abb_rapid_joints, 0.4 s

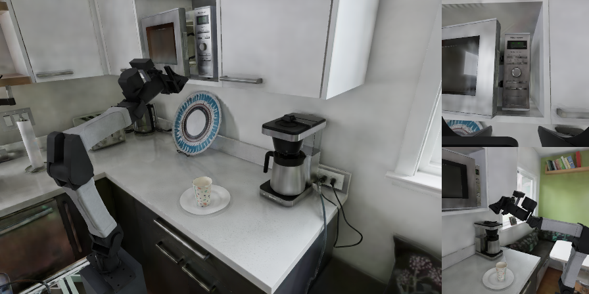R joints 16 78 87 18 13 -7, 427 79 537, 90 3 44, 3 -100 1, 74. Camera -212 -673 657, 70 60 -38, 64 -76 -3
MoveAbsJ [16.0,78.2,86.7,18.4,12.5,-6.8], vmax, fine, tool0;
g_MoveTo 73.9;

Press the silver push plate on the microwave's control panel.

MoveAbsJ [16.0,77.1,86.6,17.9,12.8,-6.9], vmax, fine, tool0;
